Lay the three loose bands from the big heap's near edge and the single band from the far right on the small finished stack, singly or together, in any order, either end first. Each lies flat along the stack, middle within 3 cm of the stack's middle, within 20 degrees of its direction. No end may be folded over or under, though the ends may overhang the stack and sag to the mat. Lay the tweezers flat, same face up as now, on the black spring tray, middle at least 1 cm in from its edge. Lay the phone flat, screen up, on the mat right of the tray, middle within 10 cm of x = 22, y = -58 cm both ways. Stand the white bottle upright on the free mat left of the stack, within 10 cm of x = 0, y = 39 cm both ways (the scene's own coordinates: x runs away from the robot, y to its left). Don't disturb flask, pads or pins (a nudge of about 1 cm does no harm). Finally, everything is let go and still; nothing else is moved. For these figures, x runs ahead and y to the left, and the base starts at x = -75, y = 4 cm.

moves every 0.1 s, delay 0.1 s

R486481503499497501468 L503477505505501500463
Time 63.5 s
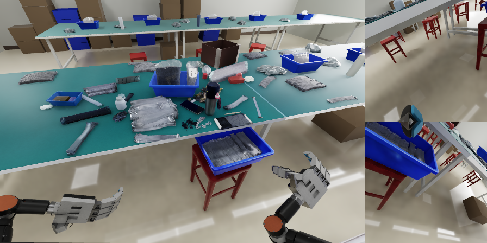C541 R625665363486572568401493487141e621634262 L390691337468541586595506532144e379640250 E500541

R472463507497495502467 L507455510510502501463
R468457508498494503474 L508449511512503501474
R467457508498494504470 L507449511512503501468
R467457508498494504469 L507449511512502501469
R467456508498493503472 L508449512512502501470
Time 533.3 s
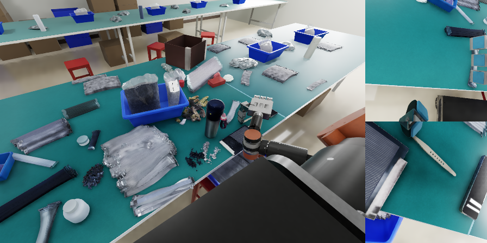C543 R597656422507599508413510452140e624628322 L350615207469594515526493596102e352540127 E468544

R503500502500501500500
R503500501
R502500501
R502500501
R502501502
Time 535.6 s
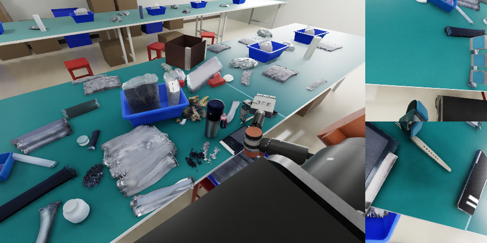C543 R600655423507599508412510454140e625628323 L350615207469594515526493596102e352540127 E468544

R494500496
R495500497500498500500
R495500497
R496500497
R495500498
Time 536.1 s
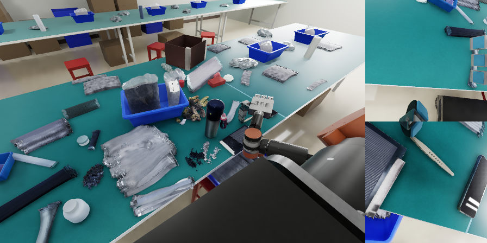C543 R597655422507599508413510453140e624628322 L350615207469594515526493596102e352540127 E468544

R496500498
R497500498500499500500
R497500498
R497500498
R497500499
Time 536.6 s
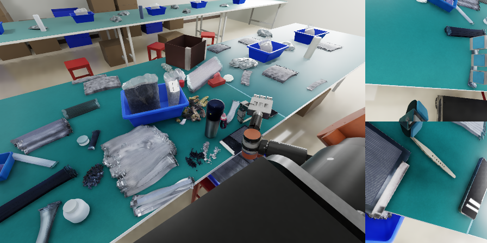C543 R596655421507599508413510452140e624629322 L350615207469594515526493596102e352540127 E468544

R498500499500499500500
R498500499
R498501499
R498500498
R498500498
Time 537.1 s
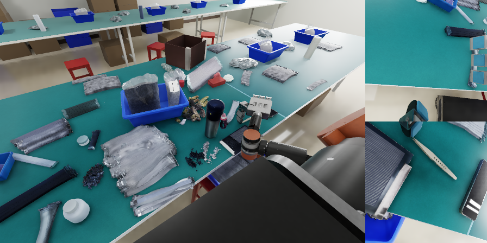C543 R594655420507599508413510451140e623629322 L350615207469594515526493596102e352540127 E468544

R497500499500499500500
R497500499
R498500499
R498501498
R498501499
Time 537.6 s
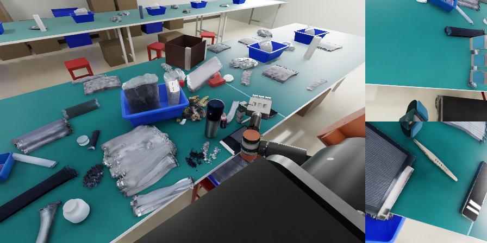C543 R593654419507599508414510450140e623629322 L350615207469594515526493596102e352540127 E468544

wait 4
R500501500
R500502500
R500502500
R500502500
R500503500
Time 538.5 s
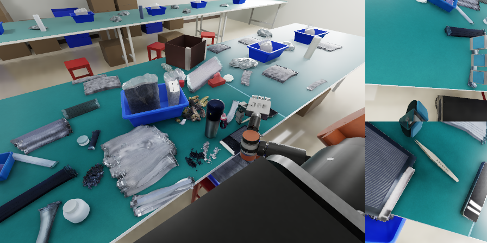C543 R593655419507599508414510450141e623629322 L350615207469594515526493596102e352540127 E468544

R500503499
R500502499
R500502500
hold
R500501500
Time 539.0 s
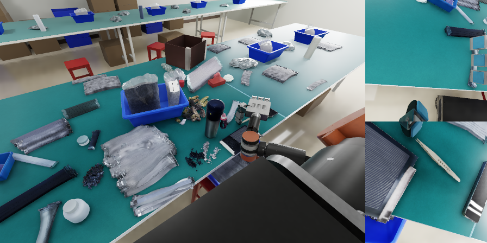C543 R593656419507599508414510450141e623629321 L350615207469594515526493596102e352540127 E468544

R500502500
hold
hold
R500502500
R500502500
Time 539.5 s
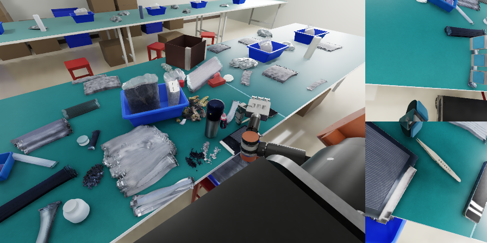C543 R593656419507599508414510450141e623629321 L350615207469594515526493596102e352540127 E468544

R500502500
R500502500
R500502500
hold
R500500500
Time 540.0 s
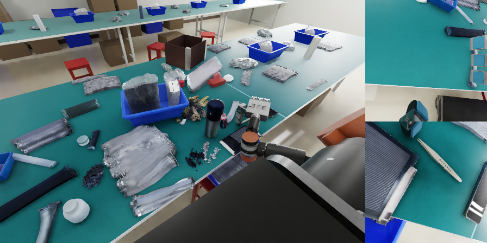C543 R593657419507599508414510450140e623629321 L350615207469594515526493596102e352540127 E468544

hold
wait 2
R501500500
R502500500500499499500
R504500502
R506500503
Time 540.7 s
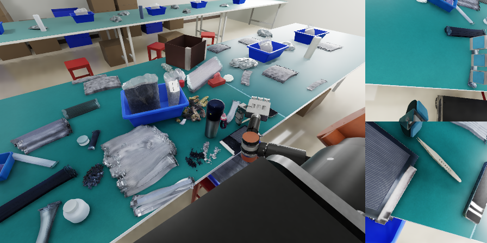C543 R593657420507599508414510450141e623629321 L350615207469594515526493596102e352540127 E468544

R508500503
R508500504
R508501504
R508501504
R509500504
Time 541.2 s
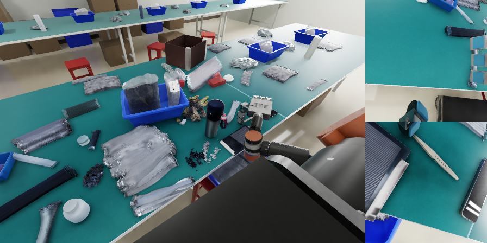C543 R596657421507599509414510449141e626628322 L350615207469594515526493596102e352540127 E468544

R500500500
R500500500
R501501502
R503500501
hold
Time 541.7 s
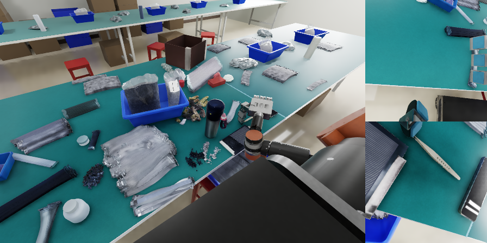C543 R597657422508599508414511450141e626628322 L350615207469594515526493596102e352540127 E468544

hold
R502500501
R503500502
R503500502
R502500502
R502500501
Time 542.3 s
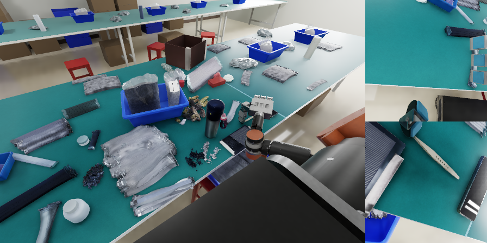C543 R598657422508599508414511450141e627627322 L350615207469594515526493596102e352540127 E468544

R502500501
R502500501
R502500502
R503500502
R502500501
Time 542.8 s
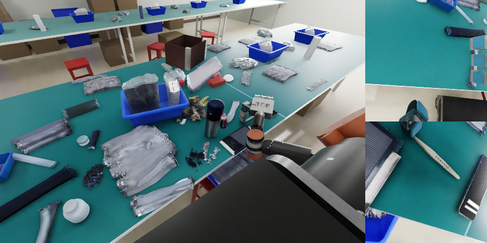C543 R599657423508599508414511450141e627627322 L350615207469594515526493596102e352540127 E468544

R502500501
R502500501
R502500501
R502501501
R502501501
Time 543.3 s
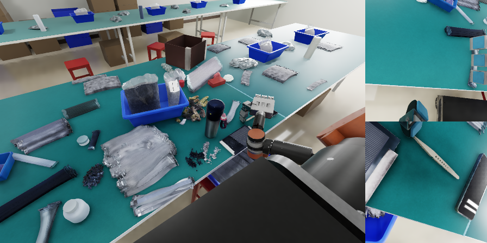C543 R600657424507599508414511450141e628627322 L350615207469594515526493596102e352540127 E468544

R502500501
hold
hold
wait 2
R500496500
R500492500
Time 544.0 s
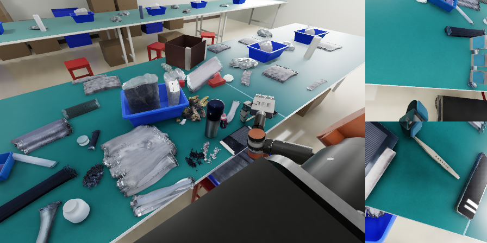C543 R601656424508599508414511450141e628626322 L350615207469594515526493596102e352540127 E468544

R500481501500500501479
R500472501500500501479
R500482501501500500505
R499495500
hold
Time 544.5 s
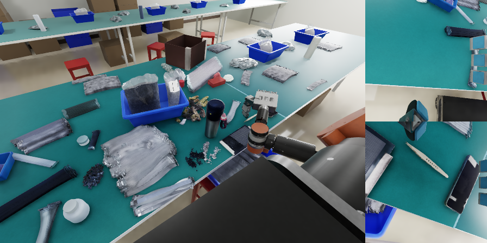C543 R601648424507599508414511450117e629625324 L350615207469594515526493596102e352540127 E468544

hold
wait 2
R500499501e502499500
R501496504502499501500e504498500
R501491507505497501500e507497499
R502487509507497500500e510495500
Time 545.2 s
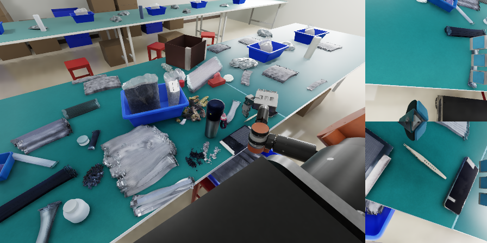C543 R601646425506599511415511449118e630625324 L350615207469594515526493596102e352540127 E468544

R502484511509496500500e512492501
R500481513510494500500e515491500
R499478513511492500500e517489500
R497477512512490500500e519487499
R495478510511489499500e520485500
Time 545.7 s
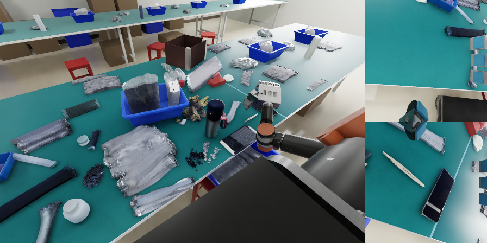C543 R600636432502595531421520442118e638620324 L350615207469594515526493596102e352540127 E468544

R492479507510487499500e520483500
R489480504509485498500e521481500
R487485501508484498500e521479500
R485490498506482498500e520477500
R485496494503481496500e520476499
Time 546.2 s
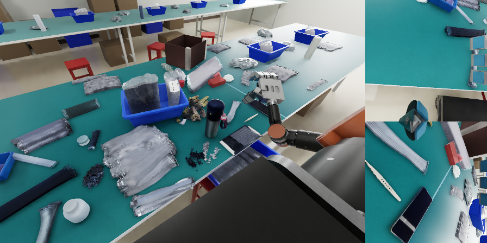C543 R593626434491588546441532426119e648610324 L350615207469594515526493596102e352540127 E468544

R487502490500482496500e519474500
R490508487497482495500e518473500
R493514484495482494500e517472500
R498518483493484494500e515472500
R502522481491486494500e513472500
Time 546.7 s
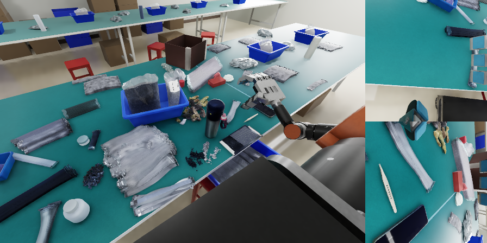C543 R586629427481591537473531409119e658596323 L350615207469594515526493596102e352540127 E468544

R508524480489487494500e512472500
R513525480488489493500e510472500
R518524481488492492500e508473500
R522524481487493493500e507474500
R524521483488495493500e505476500
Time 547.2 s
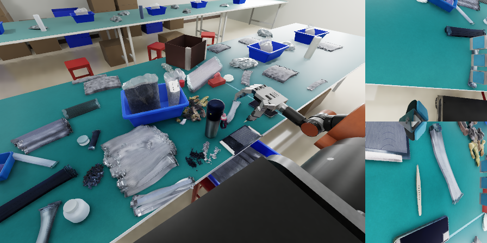C543 R591642416486598512496511401119e663581323 L350615207469594515526493596102e352540127 E468544

R526518486489497493500e504478501
R525516487489498494500e503480501
R524513489491499494500e502482500
R522509491493500495500e501485500
R518507493494501496500e501488500
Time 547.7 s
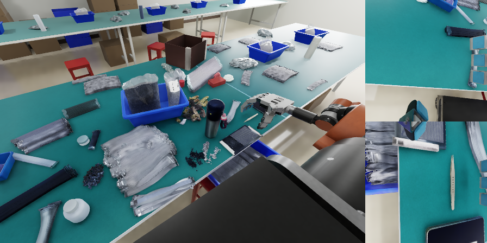C543 R603651408496600491500491400119e665571323 L350615207469594515526493596102e352540127 E468544

R513505496496501497500e500491500
R508502498498500498500e500495500
R503501500e500498500
hold
hold
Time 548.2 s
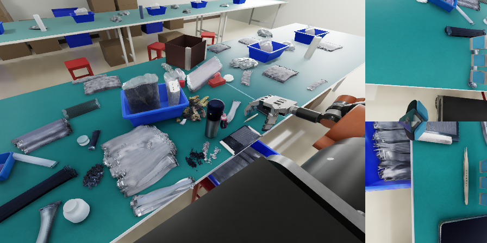C543 R608653406500599486499486401119e665567324 L350615207469594515526493596102e352540127 E468544

hold
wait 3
R499500499
R499501499
R499502499
R499502499
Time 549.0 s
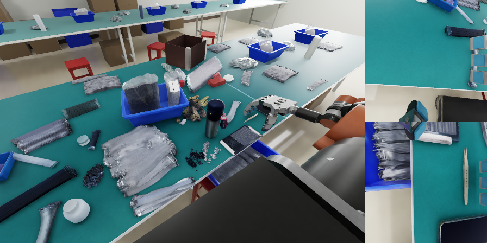C543 R608653406500599486499486401119e665567324 L350615207469594515526493596102e352540127 E468544

R498502499500501500500
R498503499
R499502498
R499502499
R500503500
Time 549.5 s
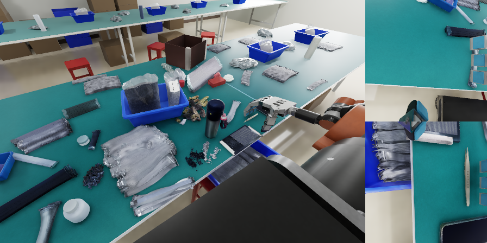C543 R607654406500599486499486401119e665568324 L350615207469594515526493596102e352540127 E468544

R500503500
R500502500
R499502500
hold
R500502499
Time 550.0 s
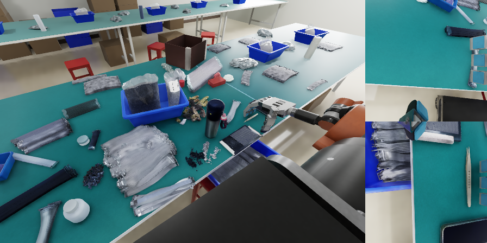C543 R607655406500599486499486401119e665569324 L350615207469594515526493596102e352540127 E468544

R500503499
R500503500
hold
R500501500
R500502499
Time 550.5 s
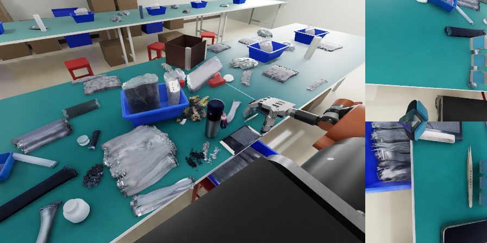C543 R607656406500599486499486401119e665570324 L350615207469594515526493596102e352540127 E468544

R500502500
R500502500
hold
R500502500
R500503500
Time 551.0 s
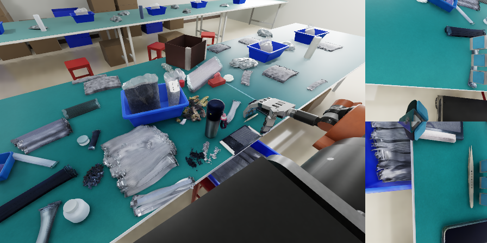C543 R607657406500599486499486401119e665570324 L350615207469594515526493596102e352540127 E468544

R499502500
R500500500
hold
hold
hold
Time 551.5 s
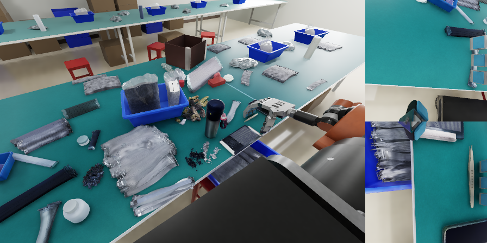C543 R607657406500599486499486401119e665570324 L350615207469594515526493596102e352540127 E468544

R503501495
R506501490
R508501488500502500500
R508500488
R507501488
R507501488499501500500
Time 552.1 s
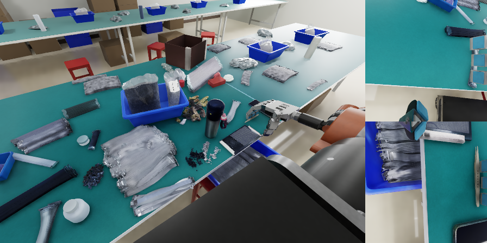C543 R610657401500599486497486401121e666566323 L350615207469594515526493596102e352540127 E468544

R508501488499502500500
R508501487500502500500
R508501487500502500500
R507502488
R507501488499502499500
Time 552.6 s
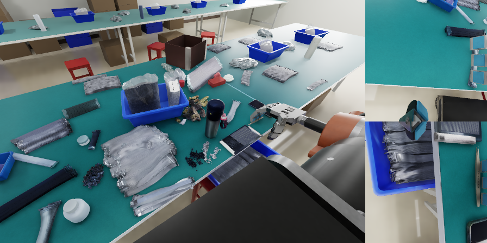C543 R614657394499599486494486401122e665560324 L350615207469594515526493596102e352540127 E468544

R507501487500503499500
R507501486500503500500
R507501487
R506502490499502500500
R498502494499509500500
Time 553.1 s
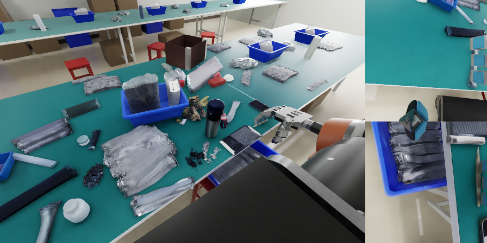C543 R617657388498599487489486401122e664556326 L350615207469594515526493596102e352540127 E468544

R492501495500515500500
R494501496499510500500
R493501496499509501500
R492501497500512500500
R492501496499512501500
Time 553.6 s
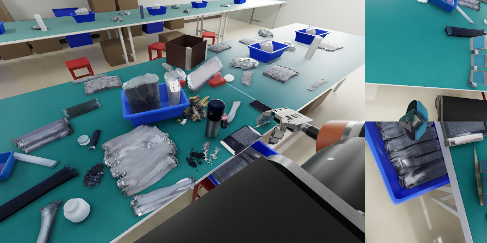C543 R615657387497599487469487406123e665559324 L350615207469594515526493596102e352540127 E468544

R493501496499511501500
R494501497500510501500
R493501497500510501500
R494501498499508501500
R495501498499507501500
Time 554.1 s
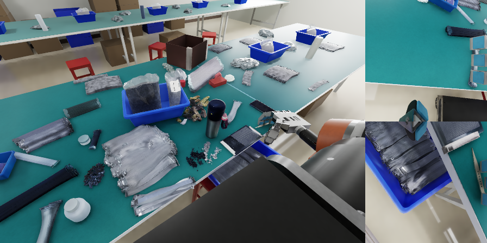C543 R611657386494599488452487413123e668569317 L350615207469594515526493596102e352540127 E468544

R496501498500507500500
R495501497500507501500
R496501498500506501500
R497501499500505500500
R497501499499505500500e499520488
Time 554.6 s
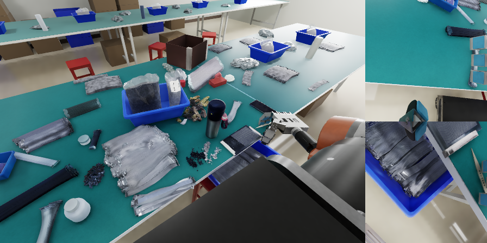C543 R609657385492599489442486420123e668578313 L350615207469594515526493596102e352540127 E468544

R497501499499504501500e499517488
R497501498500503501500
R498501498500503500500
R498501499500504500500
R498501499500504500500
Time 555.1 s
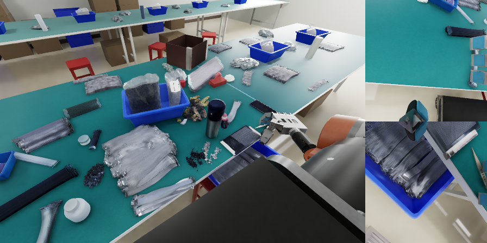C543 R608657384491599489436486424123e667586309 L350615207469594515526493596102e352540127 E468544

R497501499500504500500
R497501499500504500500
R497501499500503501500
R498501499499503501500e495516490
R498501499499504500500e494519489
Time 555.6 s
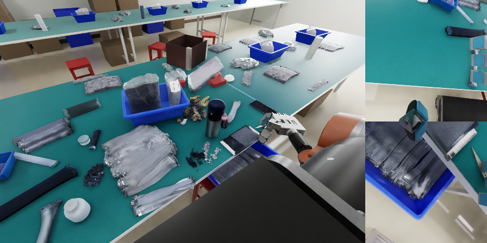C543 R607657384490599490432486428122e664593307 L350615207469594515526493596102e352540127 E468544

R498501498500504500500
R498501499
hold
hold
hold
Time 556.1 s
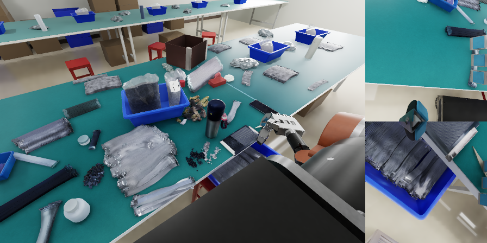C543 R606657383490599490429486431121e662598305 L350615207469594515526493596102e352540127 E468544

hold
R500498500
R500496500
R500493500
R501491500
R504494503500495500500e510481497
R507498505500489500500e516464499
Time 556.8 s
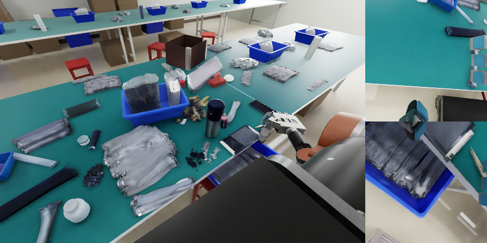C543 R606654384490599490430486430121e664595305 L350615207469594515526493596102e352540127 E468544

R510499504500489499500
R510499504500490499500
R508500504500491499500
R508500504500492498500
R507500503500492499500
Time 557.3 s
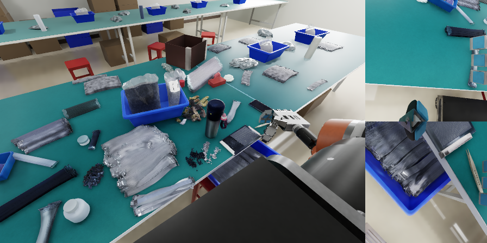C543 R610653386492599488444485418121e669578307 L350615207469594515526493596102e352540127 E468544

R506500503500493499500
R506500503500494499500
R505500503500494500500
R505500503500494499500
R504500502500495499500
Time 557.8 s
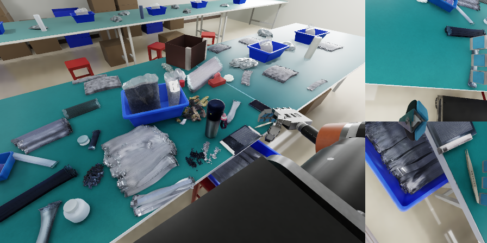C543 R612653387493599487455485412121e670567311 L350615207469594515526493596102e352540127 E468544

R504500502500496499500e500492501
R503500502500497499500
R502500502500497500500
R502500502500496500500
R503500502500497500500
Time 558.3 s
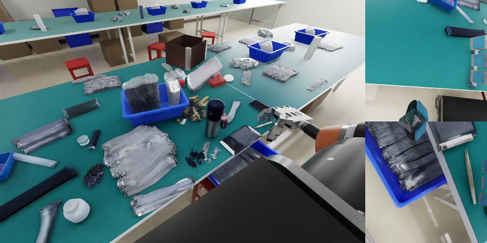C543 R613653388494599486462485409121e670563313 L350615207469594515526493596102e352540127 E468544

R503500501500497500500
R502499501500497500500
R502500502500497499500
R502500502500497499500
R502500502500497500500
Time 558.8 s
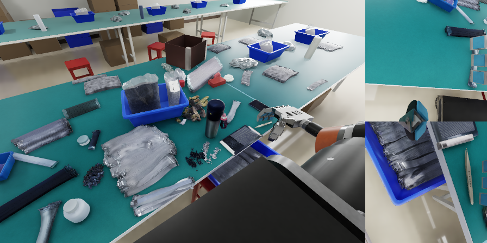C543 R614653389495599486467485407121e669560316 L350615207469594515526493596102e352540127 E468544

R503500502500497500500
R503500502500497500500
R502500501500497500500
hold
hold
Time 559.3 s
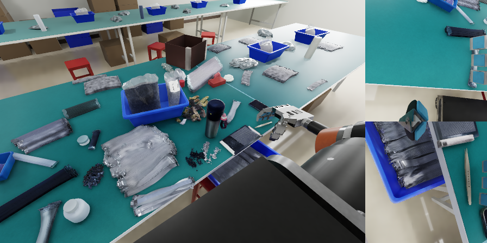C543 R615653389496599485472485405121e668557318 L350615207469594515526493596102e352540127 E468544

hold
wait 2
R500501500500499500500
R500502500
R499502500
R499502500501499499500
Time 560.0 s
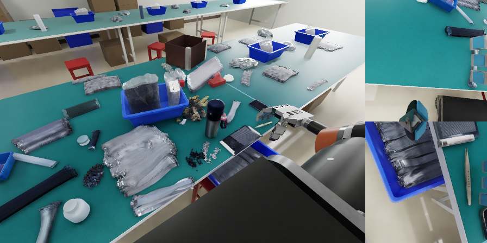C543 R615653390496599486472485405121e668557318 L350615207469594515526493596102e352540127 E468544

R499503500
R499503500
R499502500
R500502500
R500503500
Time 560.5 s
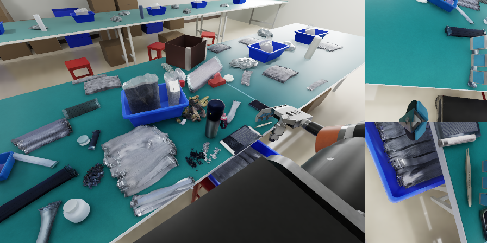C543 R615654390497599486473486405121e669559317 L350615207469594515526493596102e352540127 E468544

R500503500
R500503500
R500503499
hold
R500502500
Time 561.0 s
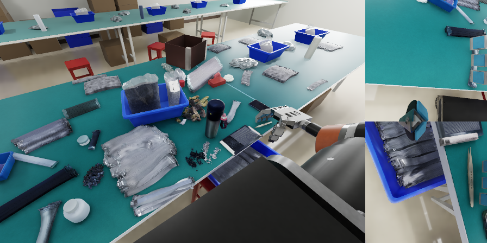C543 R615656389497599486473486405121e669561316 L350615207469594515526493596102e352540127 E468544

R500502500
R500502500
R500502500
R500502500
R500502500
